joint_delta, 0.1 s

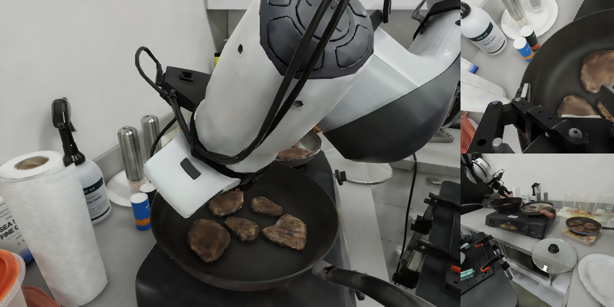R joints 4 35 51 -109 -81 115 -39, 530 412 222, 62 -25 -75, -60 -76 -25, 88. Camera 257 649 481, 56 -68 -48, -77 -64 1

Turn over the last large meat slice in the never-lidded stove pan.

R306479628466737601159501
